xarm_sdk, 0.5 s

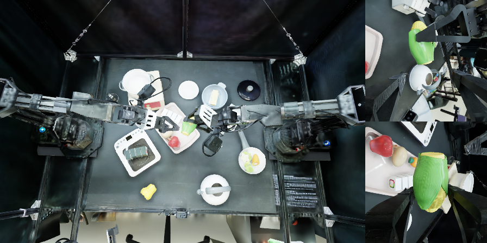R 17 -26 214, 4 76 -65, 23 63 74, 39. L -17 39 262, 1 -82 -57, -30 -55 78, 61. Camera -212 -2 972, 29 1 -96, 2 -100 0
right.set_servo_cartesian([17.2, -25.5, 214.4, 131.3, -8.5, 169.6])
right.set_gripper_position(537)
left.set_servo_cartesian([-17.1, 39.3, 261.9, 126.1, -14.4, -9.9])
left.set_gripper_position(850)

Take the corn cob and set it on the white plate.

right.set_servo_cartesian([14.0, -25.8, 229.0, 125.2, -6.9, 174.9])
right.set_gripper_position(243)
left.set_servo_cartesian([-17.6, 29.2, 263.2, 125.5, -12.1, -8.9])
